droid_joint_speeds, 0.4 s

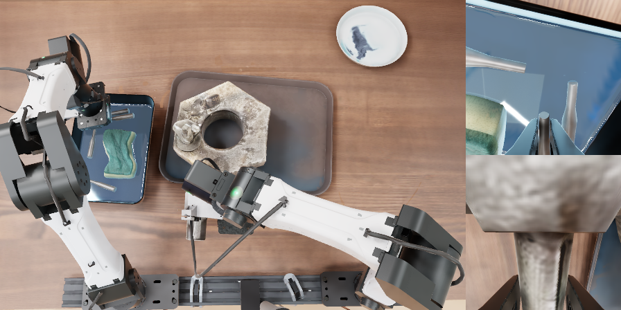R joints 61 98 69 -54 3 -26, 160 34 95, 8 7 -99, 100 -4 7, 31. L joints 14 123 89 -55 7 -85, 399 335 34, 3 -11 -99, 99 16 2, 9. Camera 28 40 913, 30 -1 -95, -2 -100 1

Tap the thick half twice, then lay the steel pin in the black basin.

[0.00, 0.02, -0.01, -0.01, -0.01, 0.01, 1.00, 0.00, -0.01, -0.02, 0.00, 0.00, 0.01, 1.00]
